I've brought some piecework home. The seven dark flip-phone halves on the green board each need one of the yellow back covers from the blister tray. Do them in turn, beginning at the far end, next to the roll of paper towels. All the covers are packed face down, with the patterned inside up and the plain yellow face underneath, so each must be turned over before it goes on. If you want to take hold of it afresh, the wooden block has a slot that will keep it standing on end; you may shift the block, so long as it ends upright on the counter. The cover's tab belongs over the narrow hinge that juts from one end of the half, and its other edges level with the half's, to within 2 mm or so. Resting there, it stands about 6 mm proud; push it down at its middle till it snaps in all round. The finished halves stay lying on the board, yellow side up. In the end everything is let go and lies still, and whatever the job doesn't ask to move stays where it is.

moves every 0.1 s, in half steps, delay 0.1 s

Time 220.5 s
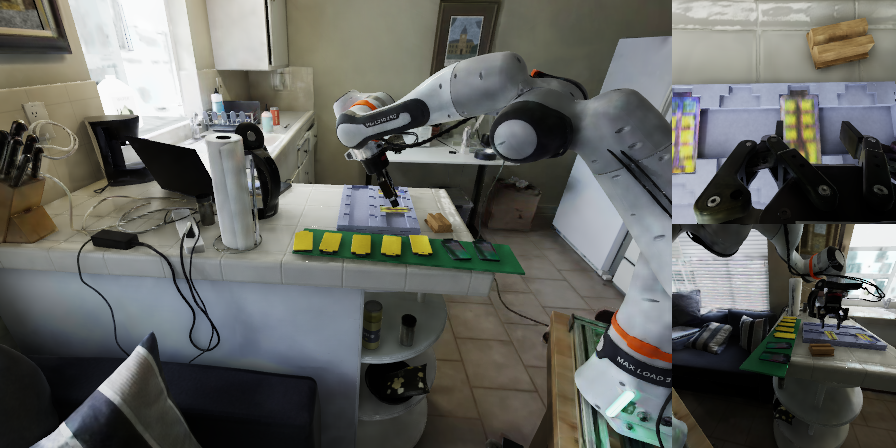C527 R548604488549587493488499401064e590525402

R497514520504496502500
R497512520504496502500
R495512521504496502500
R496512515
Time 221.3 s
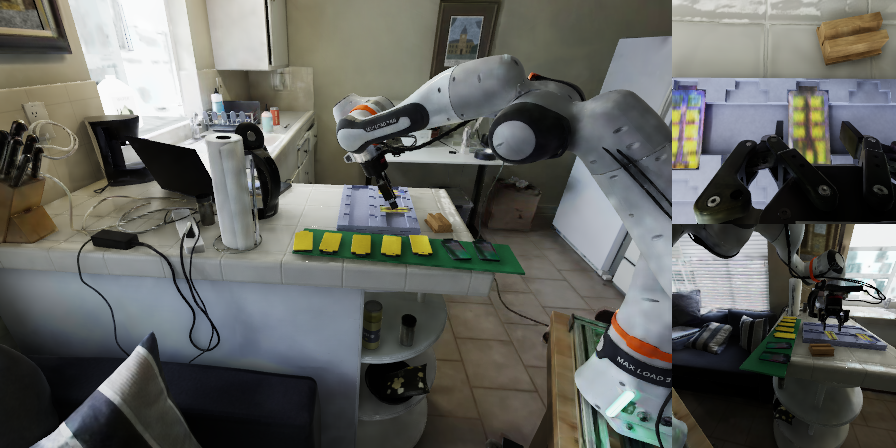C527 R547606491549587495490500400064e590526403

hold
R499496498
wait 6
R499508498
R498514497
R496518498
R496522498
R497526500
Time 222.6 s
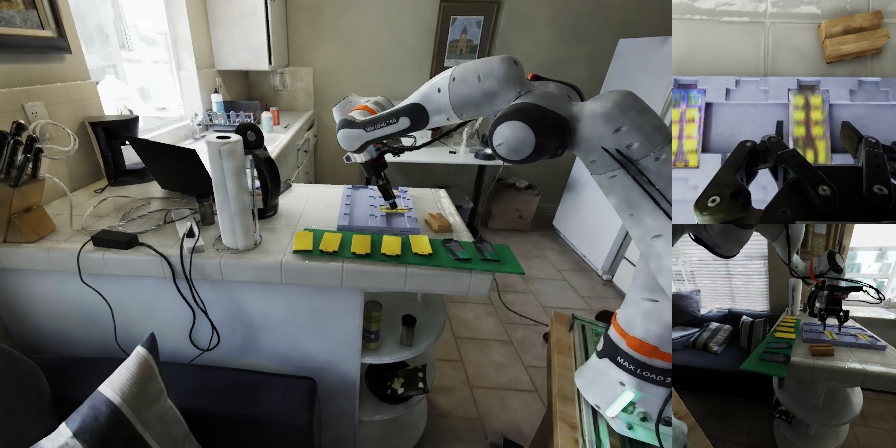C527 R547606491549587495491500400064e590526404

R497526500
R497526500
R499524498
R499520498
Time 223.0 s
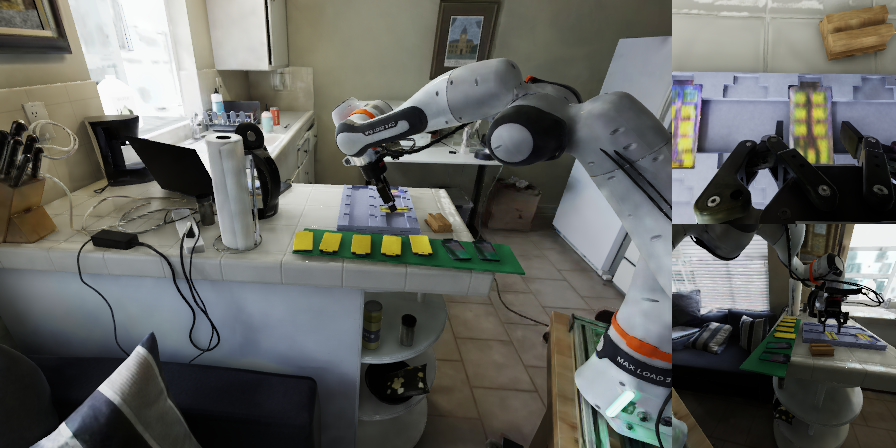C527 R547609491549587495491500400064e589527404

R499516498
R500512497
R500510497
R500510497
R500510497
R500510497
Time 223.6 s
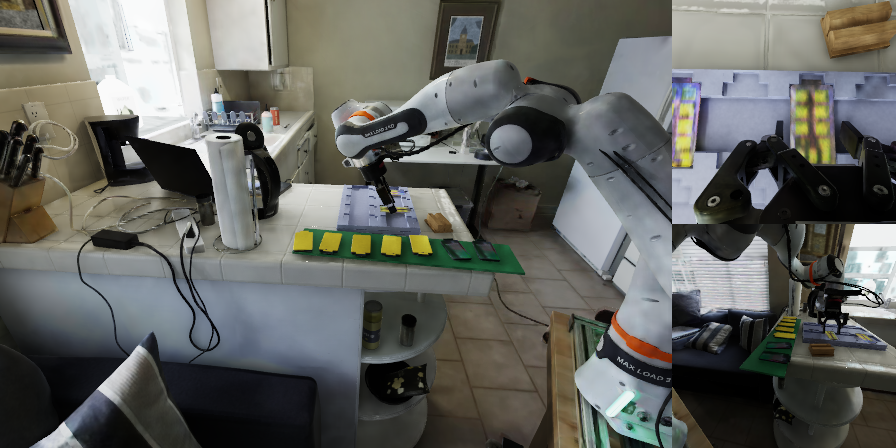C527 R547610491549587496491500400064e589528404

R499508496
R499504496
R499502496
hold
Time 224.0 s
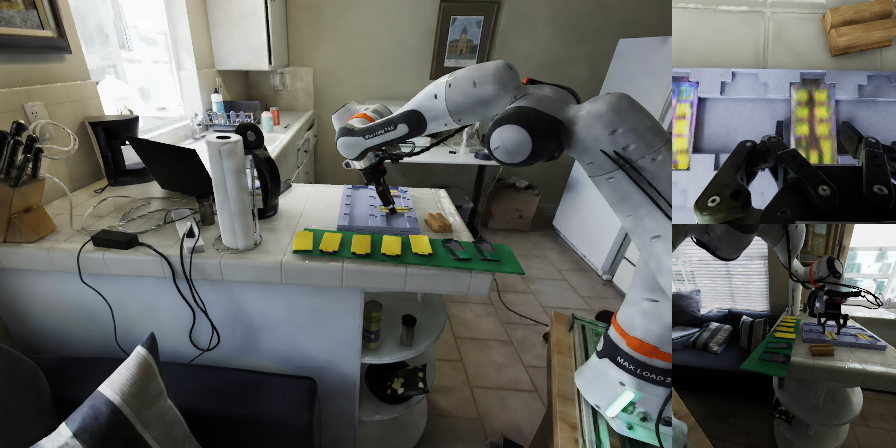C527 R547611491549587496491500400064e589528404

R498498497
R498498497
R498496497
R499496498
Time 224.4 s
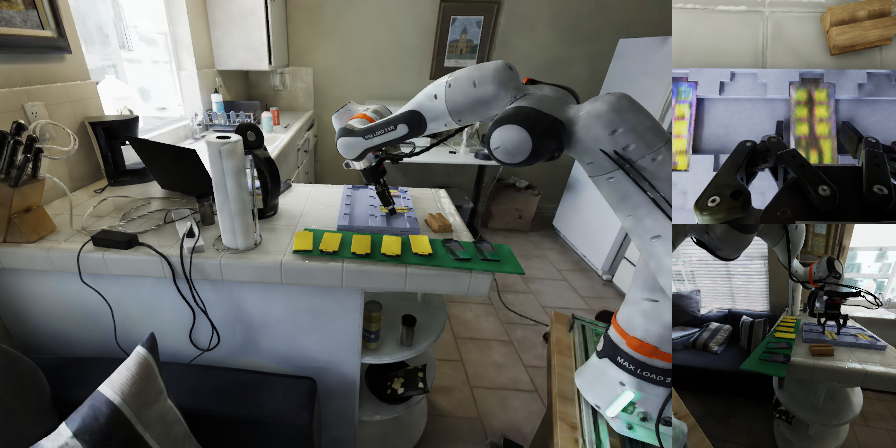C527 R547611491549587496491500400064e589528404

R499496498
hold
hold
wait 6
R502500499498498501460
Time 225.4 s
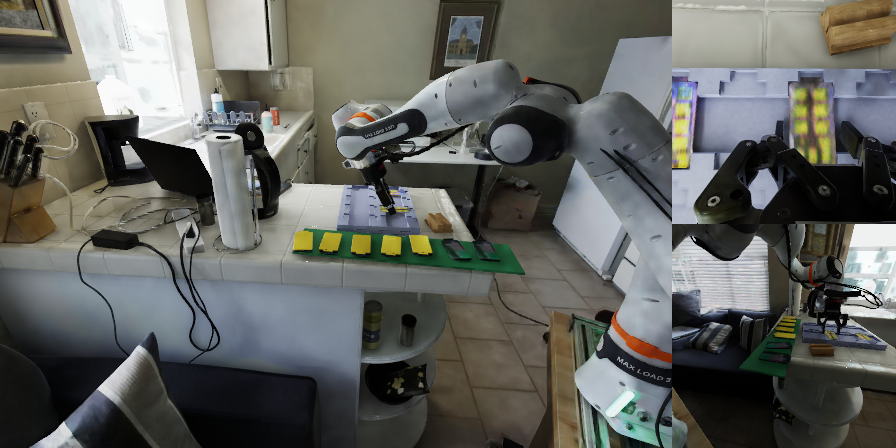C527 R546611491549587495490500400064e589527404

R502500499500498500460
R502500499500498500460
R502500499500498500460
R503502500500498500460
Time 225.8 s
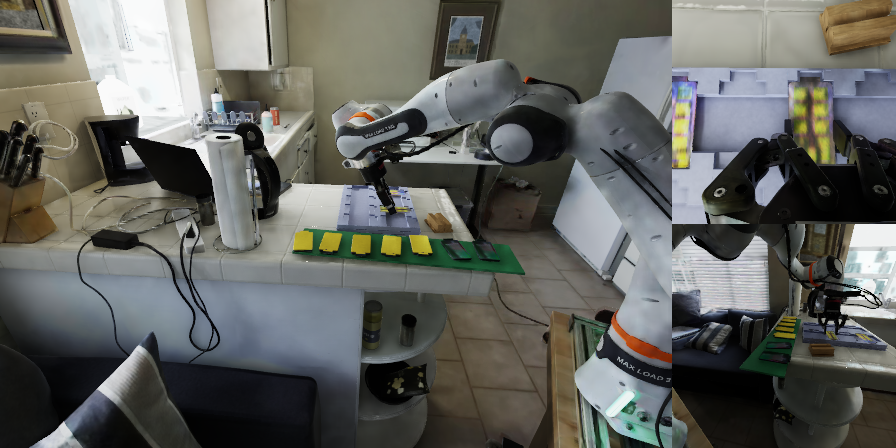C527 R546611490548587495490500400048e589527404

R503502500500498500460
R503502500500498500460
R501502502
hold
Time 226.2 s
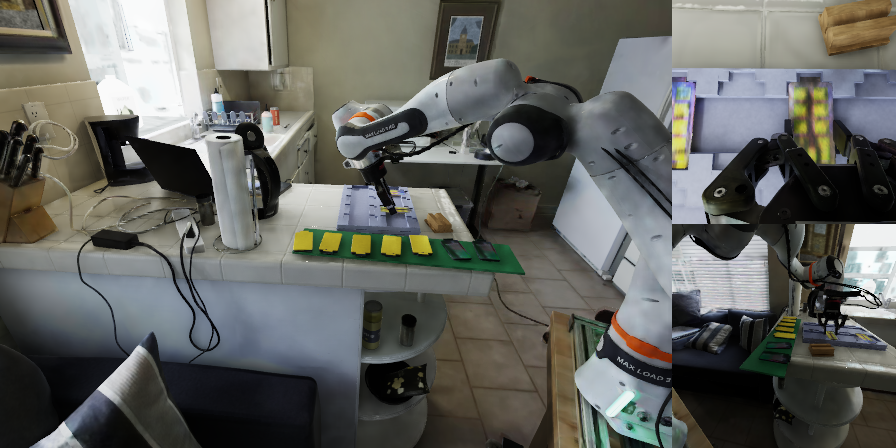C527 R546611490548587495490500400048e589527404

hold
hold
R501482502
R501464502
R501448502500500503490
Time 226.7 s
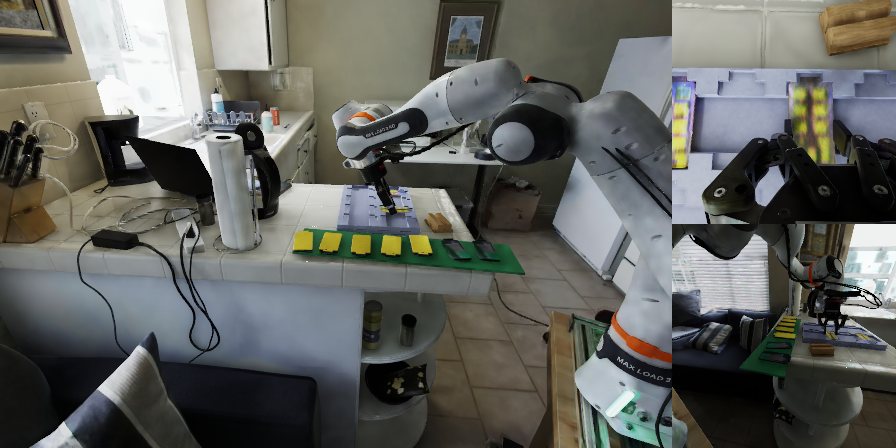C527 R546610490548588496491500400048e590526403

R501436502500500507490
R504432499498500518490
R509432496497500530490
R516434491496500542490
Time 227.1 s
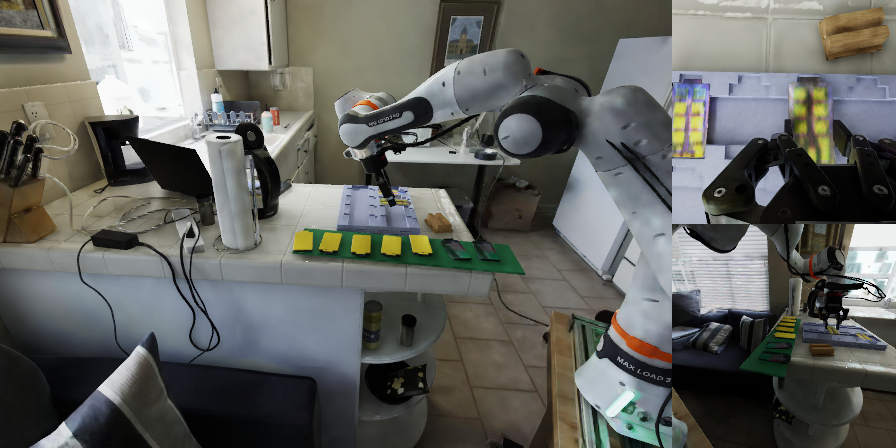C527 R545604491545589497492501400048e591523402

R521436485496498550490
R530438473495498555490
R533442464494498556490
R536448454494498556490
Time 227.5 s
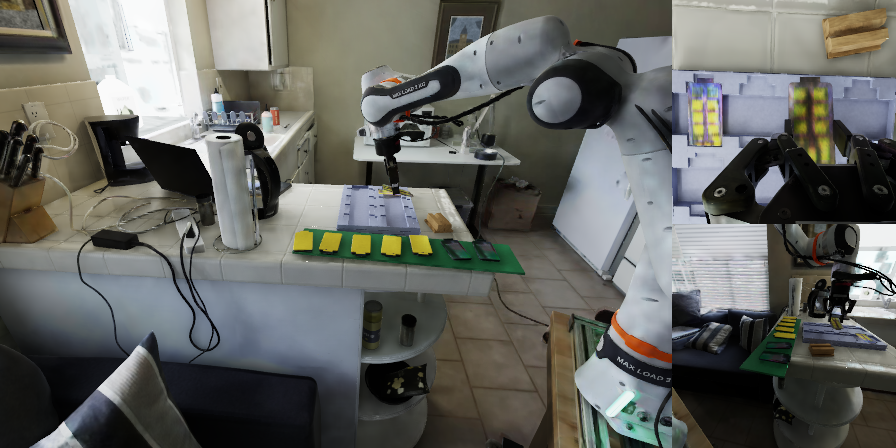C527 R547594492521598497493499400048e604510397

R537454452494498556490
R539462452495496555490
R541466454496496557490
R542470455496496557490
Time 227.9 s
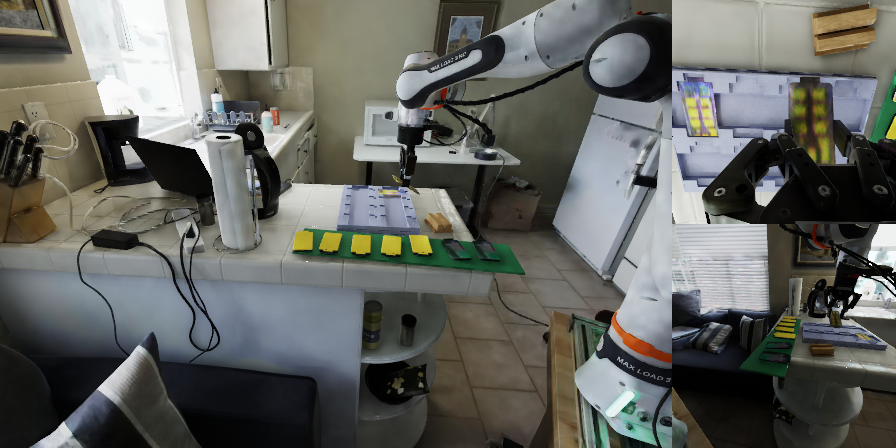C527 R553587487494600495495495400048e618498389

R544470458496496557490
R545472460495496555490
R546474465495496555490
R547476469497498554490
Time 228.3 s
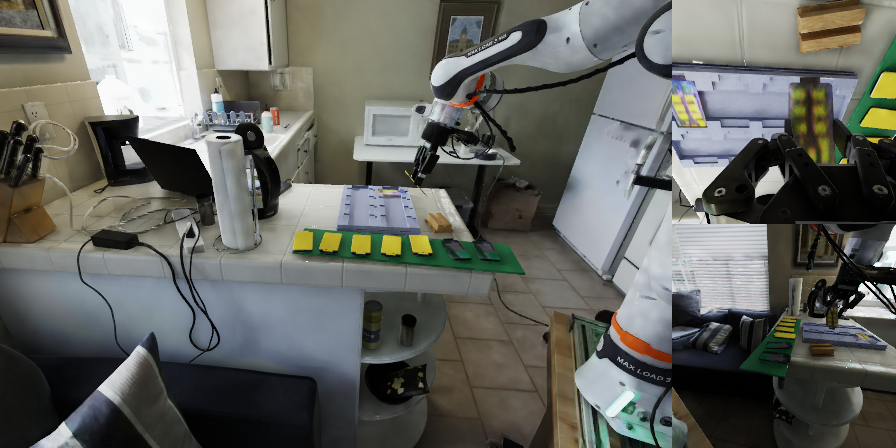C527 R559585481466594491499490400048e631493381

R546478475497498554490
R545482477497498554490
R544484478496496557490
R544488478495496555490
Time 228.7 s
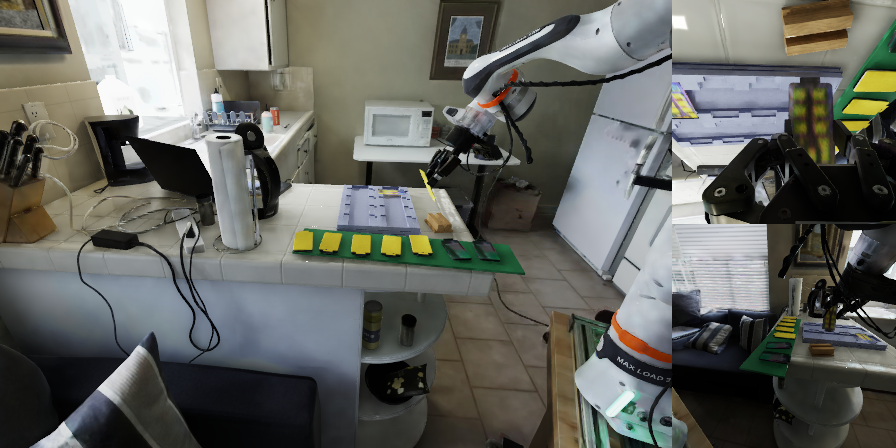C527 R567584477442581488502487401048e639491376

R543490481494494556490
R538494488494494553490
R532496497496496552490
R522506506496496540490
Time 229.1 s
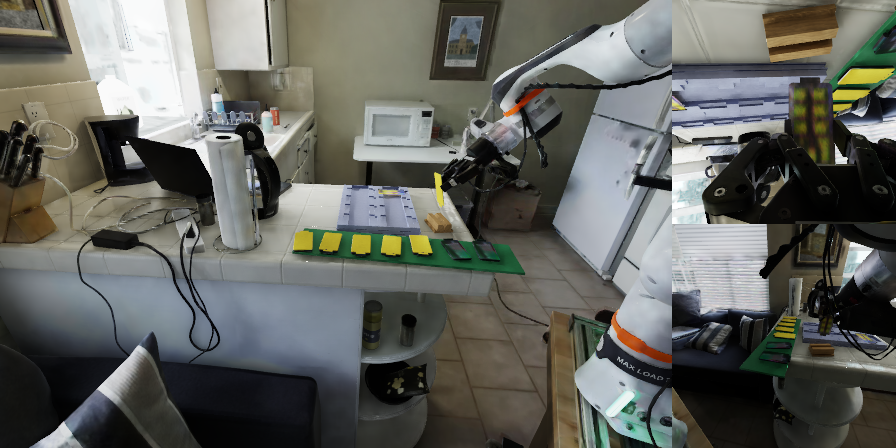C527 R574585472423561485507484401048e642490376

R511514512500496527490
R502516516500496517490
R496506518501496512490
R496502518501496509490
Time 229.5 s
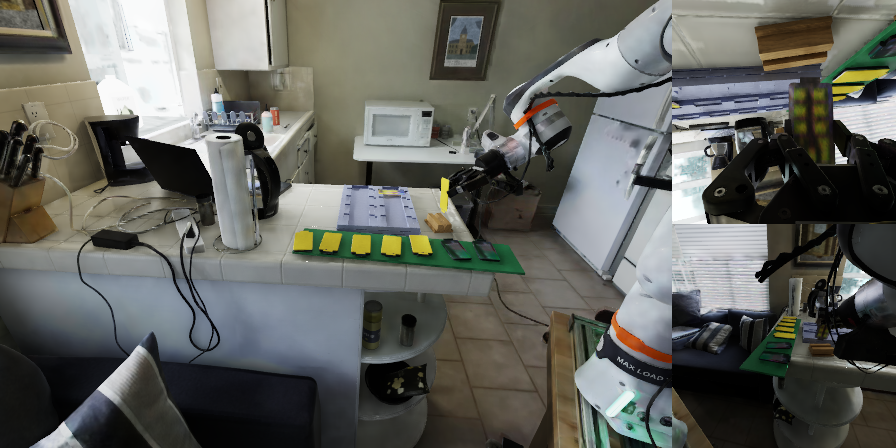C527 R577589471415551483510484402048e641491380

R498498518502496506490
R500500520502498506490
R501502519502498506490
R501504519502498506490
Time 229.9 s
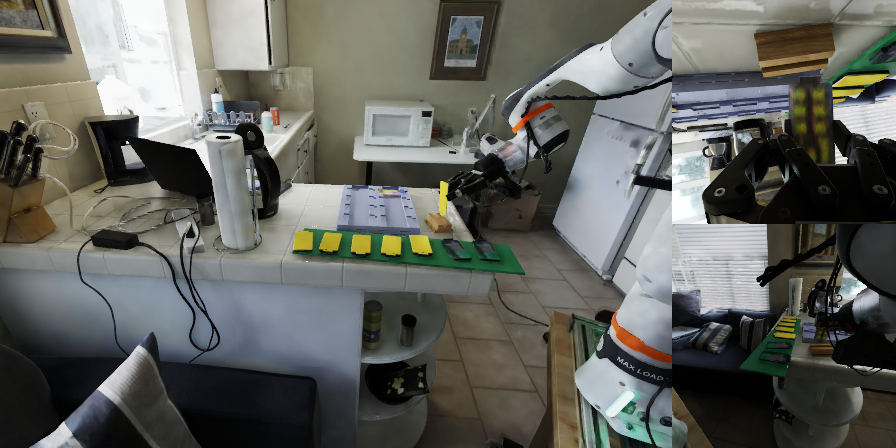C527 R577591470415550483510484402048e640492381

R501500519502498506490
R500494520502498506490
R500490520502498506490
R500486520502498506490
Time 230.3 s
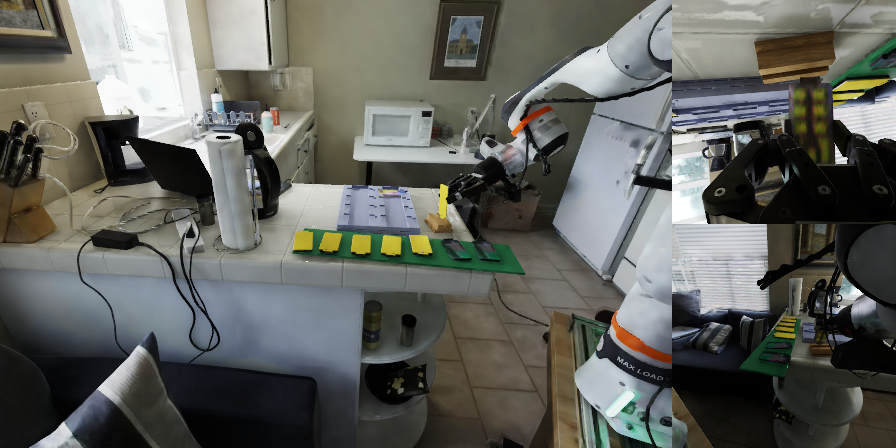C527 R577593470415550483511484402048e640492382

R501488522
R500492520
R498496514
R497500507
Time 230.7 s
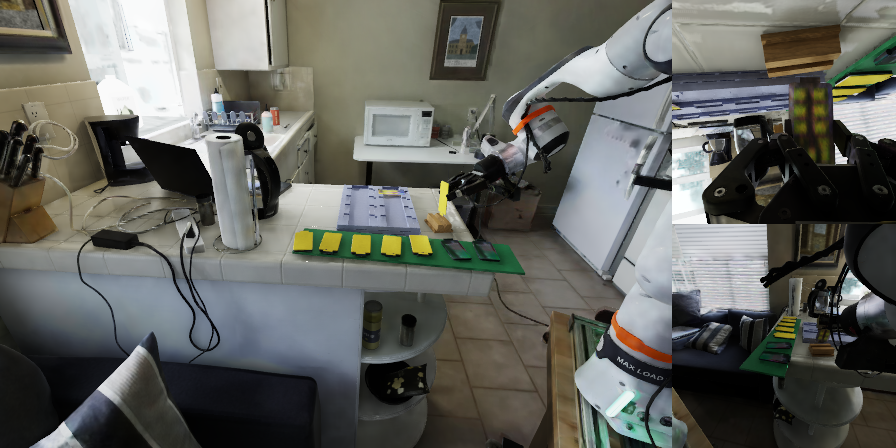C527 R577591472414548483511485402048e639492383

hold
hold
hold
hold
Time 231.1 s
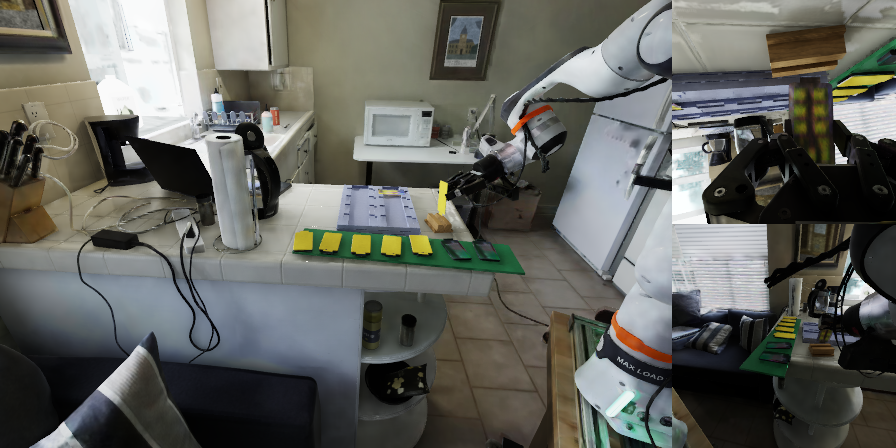C527 R577591473414548482512485402048e639493385

hold
hold
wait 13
R499512498
R498520501501500502490
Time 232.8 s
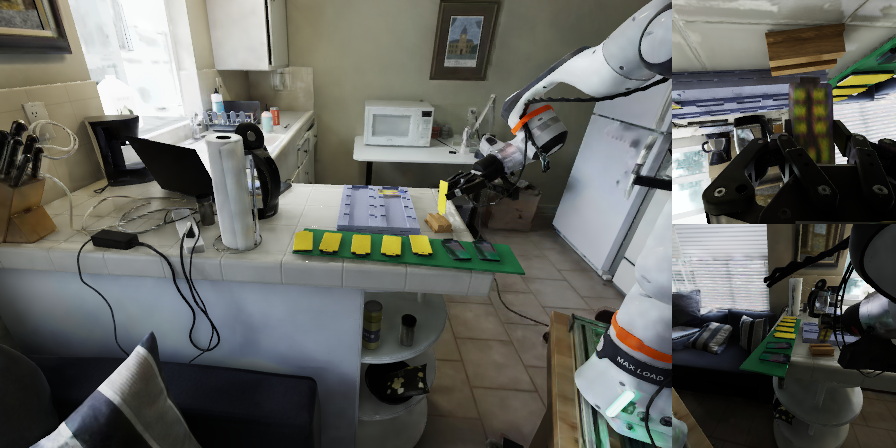C527 R577591473414548482512485402048e639493384

R498526504
R499532506
R499538508
R500540510
